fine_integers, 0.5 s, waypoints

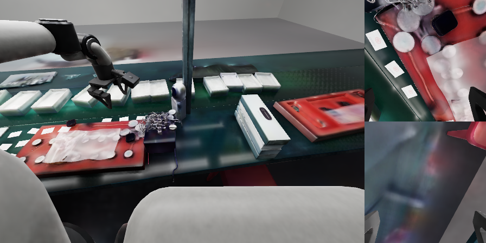R 111 -560 217, 0 0 -100, 91 42 0, 88. L 483 305 214, 0 0 -100, -95 30 0, 89. Base. Camera 63 59 519, 70 1 -72, 0 -100 -1
11071,-55991,21731,-16892,-26480,-69,8807,48297,30523,21399,-18577,25324,70,8919,0,0,0

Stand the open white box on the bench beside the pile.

11066,-55992,21728,-16895,-26474,-57,8997,48284,30523,21401,-18591,25318,80,8919,90,2485,-2
